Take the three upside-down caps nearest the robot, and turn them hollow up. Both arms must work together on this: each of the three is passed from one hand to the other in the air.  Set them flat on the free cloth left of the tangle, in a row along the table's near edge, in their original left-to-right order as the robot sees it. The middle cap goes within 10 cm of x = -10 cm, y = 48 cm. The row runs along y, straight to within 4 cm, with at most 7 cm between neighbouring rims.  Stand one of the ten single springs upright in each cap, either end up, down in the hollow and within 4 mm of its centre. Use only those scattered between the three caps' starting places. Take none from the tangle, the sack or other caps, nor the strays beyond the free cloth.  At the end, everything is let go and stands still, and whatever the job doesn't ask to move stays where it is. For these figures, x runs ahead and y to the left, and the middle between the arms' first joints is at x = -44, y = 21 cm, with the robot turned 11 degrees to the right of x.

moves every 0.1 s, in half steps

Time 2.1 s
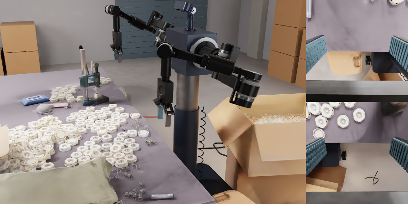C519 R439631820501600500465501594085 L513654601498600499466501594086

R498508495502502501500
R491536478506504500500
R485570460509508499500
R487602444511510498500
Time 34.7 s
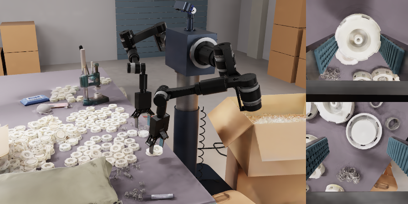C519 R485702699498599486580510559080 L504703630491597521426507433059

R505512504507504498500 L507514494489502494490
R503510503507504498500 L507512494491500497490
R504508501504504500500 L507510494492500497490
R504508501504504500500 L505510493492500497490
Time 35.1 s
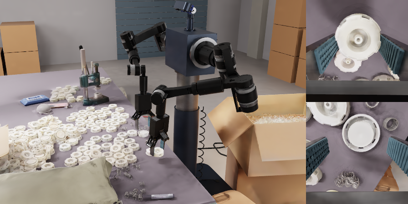C519 R486705700499600491582506557080 L505705629494599514426505433059

R501508503504504500500 L504508495492500497490
R501506503 L503506497494502498490
R502506501504502500500 L503508497494502498490
R499506502 L503508497494500498490
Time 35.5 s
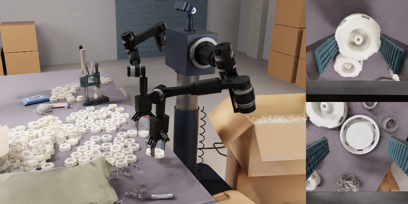C519 R486706700499600494583505555080 L506707629496599510425503434059

R502504501503502499500 L503506499494500498490
R502506501504502500500 L501506498
R500504500 L501506498497500497490
R500504500502502501500 L503506497
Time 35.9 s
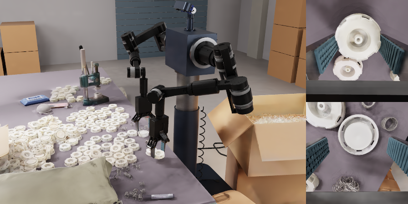C519 R487707700499600496584503555080 L507708628497600507425503434059

R499504502 L503504499496500499490
R501504503503502499500 L501504498
L501504498496500499490
R500502500 L501506496
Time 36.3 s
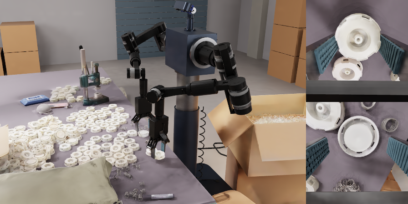C519 R486708700499600497585502553080 L507709628498600504425502434059

R500504500502502501500 L503506499496500499490
R500504500 L503504499
R502504501503502499500 L501504498496500499490
L501504498
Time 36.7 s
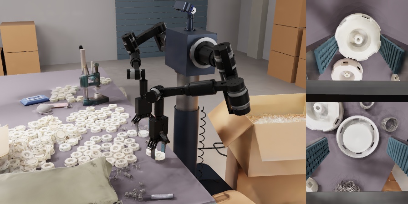C519 R486709700499600499585501552080 L507710628499600502425501434059

R500502500502502501500 L501504498496500499490
R500502500 L501504498
hold
hold
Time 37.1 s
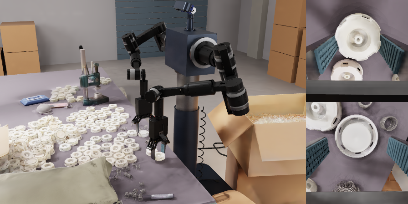C519 R487709700499600500586501552080 L507711628500600500425500434059

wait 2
R497510501 L501502498
R497518501 L501504498
R499520502 L500506500
R500518500 L500508500
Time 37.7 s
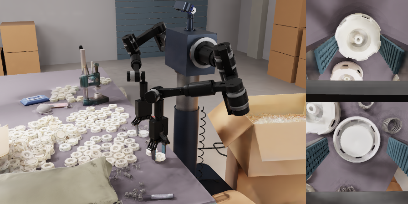C519 R486713701499600500586501551080 L508712627500600500425500434059

R500512500500500500467 L500504500500500500522
R500506500500500500467 L502498501500500500522
R500504500500500500476 L500496500500500500518
R500502500500500500488 L500494500500500500506
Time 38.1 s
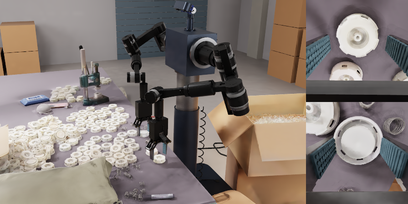C519 R487714701499600500586501551060 L507712627500600500425500434079

R500488500500500500488 L500486500500500500506
R502476501500500500488 L500480500500500500506
R501472498 L500478500500500500505
R498476499 L500482500
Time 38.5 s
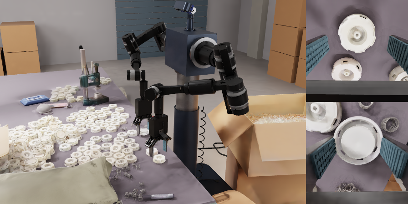C519 R487710701499600500586501551060 L507708627500600500425500434083

R498478495494494500490 L499482502509500503500
R498476493487490500490 L499478504519500507500
R496474494487490501490 L497478501521496508500
R495476490487490501490 L497480503520496509500
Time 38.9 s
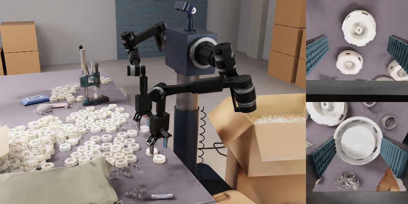C519 R486704699499600492582505556060 L507703628495599513425505434083

R497476486485488501490 L494480504520498509500
R497478486485490501490 L496480505521496508500
R497480486485490501490 L495480507521496508500
R497478484485488501490 L493480508521498508500
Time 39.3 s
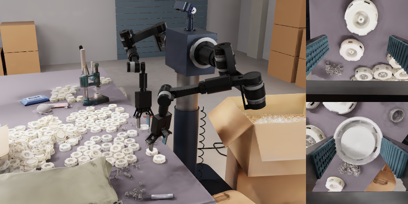C519 R486699696500598480577513563060 L506698630489595528425510434083

R495478483485490501490 L493480508521496508500
R495480483485490501490 L495480509520496509500
R496480482485490501490 L495482509520496509500
R498480482487490500490 L493482508521496508500
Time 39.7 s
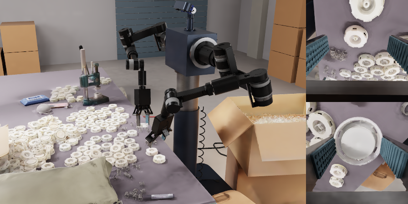C519 R486695692502595469571520567060 L504694633482589542425515435083

R498480482487490500490 L493482508521498508500
R496480482485490501490 L494482511521498508500
R496480482485490501490 L494482511521496508500
R498480482485490501490 L492482510521496508500
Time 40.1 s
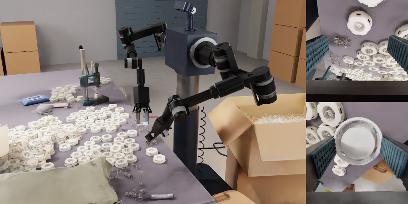C519 R486690687505591459566528570060 L502690636476580555425521437083

R499480480485490501490 L492482510521498508500
R498482482485490501490 L492482510521498508500
R499482480485490501490 L491482512523496508500
R497482480485490499490 L491482512523496508500
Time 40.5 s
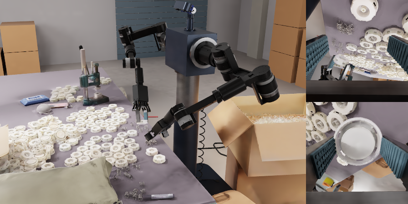C519 R485686683508586449559537572060 L500686638470568567424525440083

R498482482487490500490 L494482511521498508500
R498482482487490501490 L491482512521498508500
R499480478485490501490 L491482512521496508500
R499482480485490499490 L493484512521498508500
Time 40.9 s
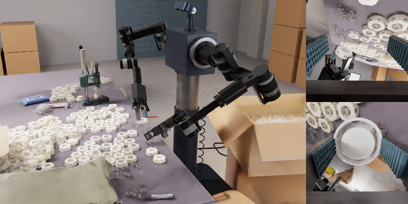C519 R485682678512580441552545572060 L498682640464555576424529442083

R501482481485490499490 L493484512521498508500
R499482480485490499490 L491482512521498508500
R498482482485490499490 L491482512521498508500
R501482481485490499490 L491482512521498508500
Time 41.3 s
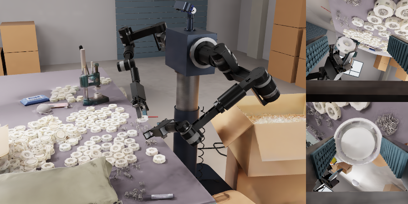C519 R487678674518572433546554571060 L497678642460540583422533446083

R499482480485490501490 L493482512521498508500
R501482481485490499490 L493484512521498508500
R501482481487490500490 L493484512521498508500
R501480479485492499490 L491482512523498508500
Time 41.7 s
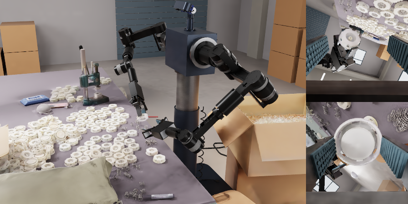C519 R487673670524565428539562568060 L495674645457524587421536451083

R501480481485490499490 L491482512521498508500
R501482481485490499490 L493482514521498508500
R503480480485490499490 L493482514521498508500
R504482482487490500490 L491482512521498508500
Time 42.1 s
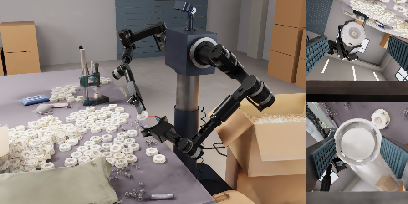C519 R486669666530557423533569564060 L493669648455507589419539456083

R502480482485490499490 L491482512521498508500
R503480480485490499490 L493482512523498508500
R502482482486492497490 L493484512520498509500
R502480482486490497490 L493484512520498509500
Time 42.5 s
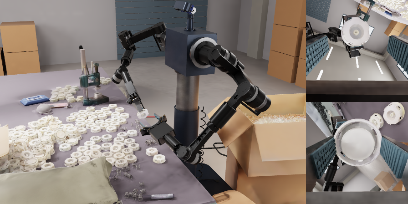C519 R487665662536547420528577558060 L492665650453490588417540461083

R504480482485490499490 L493480512523498508500
R505478481485490499490 L493482512521500508500
R506478483488490498490 L493482512520500509500
R506478483485490499490 L493480512520498509500
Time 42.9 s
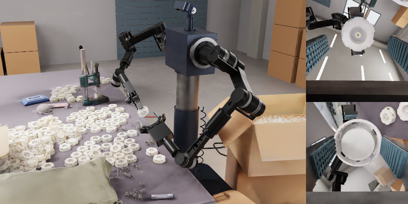C519 R488661658542540418524582552060 L490662652454475585415540466083

R506478485485490499490 L493482512521498508500
R505488491494494498490 L495492507511498504500
R503498497
hold
